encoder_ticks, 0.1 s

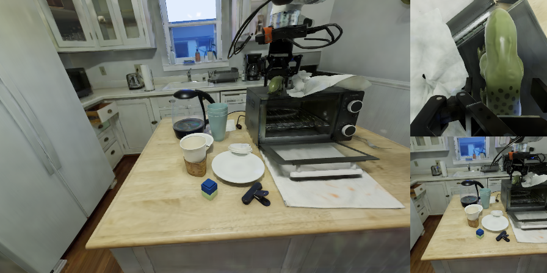R joints -4 32 -14 -79 7 111 58, 687 -179 232, 0 -1 -100, 96 26 0, 70. Camera 379 407 350, 71 -53 -46, -63 -77 -7
2002,2415,1887,1145,2127,3307,2703,70

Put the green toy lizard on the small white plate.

2002,2408,1887,1140,2127,3305,2699,70
